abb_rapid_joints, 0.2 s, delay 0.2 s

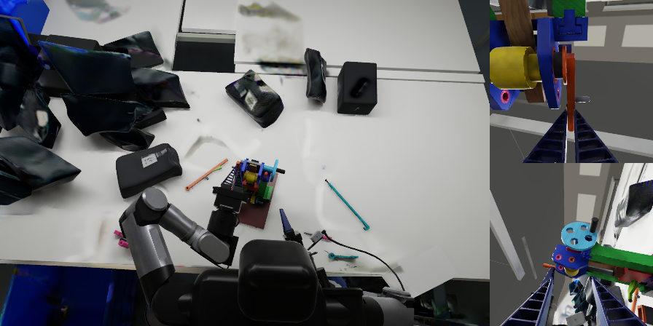R joints -7 -55 74 -128 -76 -64 -72, 307 -94 237, 93 30 23, 26 -5 -97, 50. L joints -86 49 -113 -139 -38 110 154, 427 70 326, 97 -21 8, 22 98 1, 11. Camera 55 48 1298, 38 0 -93, 4 -100 2
T_ROB_R: MoveAbsJ [-7.4,-55.4,74.1,-128.2,-76.5,-64.4,-72.5], vmax, fine, tool0;
T_ROB_R: g_MoveTo 50.2;
T_ROB_L: MoveAbsJ [-86.0,49.0,-112.7,-138.7,-38.1,109.8,154.4], vmax, fine, tool0;
T_ROB_L: g_MoveTo 10.6;

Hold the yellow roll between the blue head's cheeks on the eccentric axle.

T_ROB_R: g_MoveTo 50.6;
T_ROB_L: MoveAbsJ [-86.2,48.2,-112.7,-138.7,-37.9,109.5,154.4], vmax, fine, tool0;
T_ROB_L: g_MoveTo 0.0;
